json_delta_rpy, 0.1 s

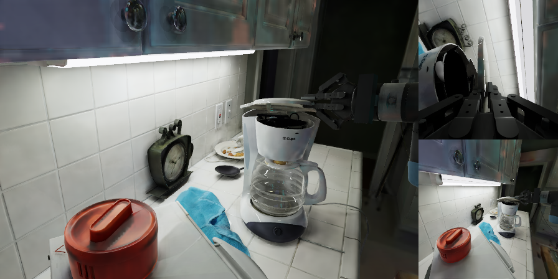R 462 -138 363, 94 -30 -17, 9 -24 97, 6. Camera 366 556 498, 44 -83 -35, -88 -48 3

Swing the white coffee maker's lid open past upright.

{"arm": {"position": {"x": 6.8, "y": -7.0, "z": 12.9}, "rotation": {"roll": 3.3, "pitch": 1.8, "yaw": 0.2}, "grip": 0.01}}
